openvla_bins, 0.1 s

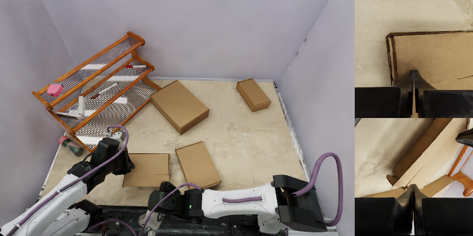R -56 257 756, -50 8 86, -65 -70 -30, 0. L -188 195 822, 29 -2 96, 94 -18 -29, 0. Camera 856, 0 -56 -83

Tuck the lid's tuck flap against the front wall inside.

124 129 128 133 132 140 0 128 128 128 128 128 128 0
